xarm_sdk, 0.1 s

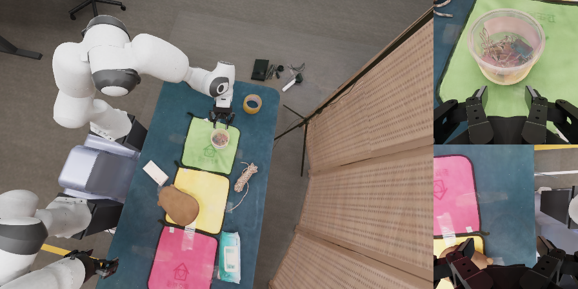R 324 -248 301, -1 0 -100, -100 -1 1, 85. L 549 402 40, 11 -58 -81, -98 -22 2, 50. Camera 631 47 1010, -7 25 -97, 96 29 0
right.set_servo_cartesian([324.5, -247.9, 300.7, 179.5, 0.1, -89.3])
right.set_gripper_position(849)
left.set_servo_cartesian([549.0, 402.0, 40.0, 178.6, -36.2, -76.6])
left.set_gripper_position(503)

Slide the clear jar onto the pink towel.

left.set_servo_cartesian([554.2, 383.7, 26.7, 179.5, -35.2, -76.9])
left.set_gripper_position(506)
